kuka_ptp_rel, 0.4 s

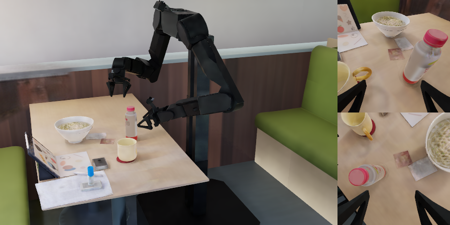R joints -8 25 29 -118 -36 13 88, 417 -96 238, 20 36 -91, 80 -59 -5, 71. L joints -19 -34 -46 108 20 15 -1, 333 89 146, 74 -54 -40, -55 -83 10, 84. Torso joints 0. Base. Camera 793 1915 879, -29 -89 -34, -95 31 0

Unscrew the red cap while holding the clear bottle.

R: PTP_REL {A1 -26.05, A2 6.86, A3 41.89, A4 -4.76, A5 -3.53, A6 -38.18, A7 0.54}
R: GRIP(70.4)
L: PTP_REL {A1 -0.58, A2 3.28, A3 -4.21, A4 -9.75, A5 -6.87, A6 -3.40, A7 17.25}
L: GRIP(100.0)
